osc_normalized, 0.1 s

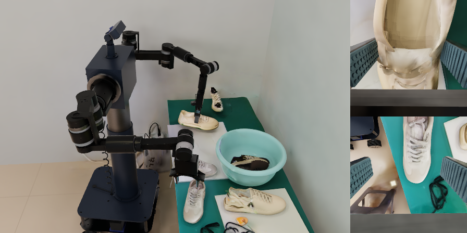R 441 -514 199, 3 25 -97, 99 -11 0, 82. L 457 163 86, -8 1 -100, 9 100 1, 72. Camera 491 -1561 1277, -8 82 -56, 99 10 0

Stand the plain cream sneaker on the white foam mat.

[0.000, 0.000, 0.000, 0.000, 0.000, 0.000, -1.00, 0.004, -0.033, -0.040, 0.006, 0.001, 0.062, 0.27]
